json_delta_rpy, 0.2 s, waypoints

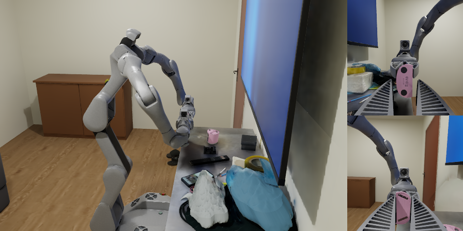R 339 -25 228, -1 100 0, 100 1 2, 30. L 338 0 204, 1 -100 2, -100 -1 -1, 49. Base. Camera 456 -1830 887, -10 93 -34, 99 11 0

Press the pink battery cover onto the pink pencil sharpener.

{"right": {"position": {"x": 0.0, "y": -0.1, "z": -0.1}, "grip": 0.21}, "left": {"rotation": {"roll": 0.1, "pitch": 0.1, "yaw": 0.0}, "grip": 0.38}}
